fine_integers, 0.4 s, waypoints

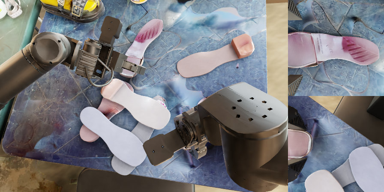R 235 -228 78, -5 7 -100, 87 50 -1, 61. L 504 -27 15, 34 -13 -93, -40 -92 -2, 108. Camera 158 -195 703, 31 14 -94, 4 -99 -14
23546,-22781,7816,-15307,-26486,-546,6110,50381,-2682,1542,29639,-6163,5697,10780

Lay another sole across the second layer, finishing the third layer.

23573,-22773,7847,-15312,-26494,-539,1998,50262,-2887,1499,29615,-6160,5665,10780
